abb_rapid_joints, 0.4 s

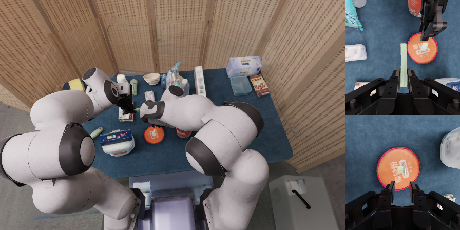R joints 68 11 -28 -140 49 152 126, 388 85 103, -3 32 -95, -9 94 32, 26. L joints -29 -10 33 -148 -24 137 61, 437 209 185, 3 -37 -93, -100 -9 0, 10. Camera -119 -16 1117, 49 1 -87, 1 -100 -1
T_ROB_R: MoveAbsJ [67.5,11.1,-28.4,-139.6,48.7,151.9,126.5], vmax, fine, tool0;
T_ROB_R: g_MoveTo 26.3;
T_ROB_L: MoveAbsJ [-29.3,-10.5,32.6,-147.6,-24.4,136.9,60.9], vmax, fine, tool0;
T_ROB_L: g_MoveTo 9.8;

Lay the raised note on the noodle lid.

T_ROB_R: MoveAbsJ [62.2,-16.5,-32.3,-147.0,16.3,140.9,147.9], vmax, fine, tool0;
T_ROB_R: g_MoveTo 26.5;
T_ROB_L: MoveAbsJ [-31.1,-11.3,29.3,-149.5,-25.0,139.6,56.8], vmax, fine, tool0;
T_ROB_L: g_MoveTo 0.0;
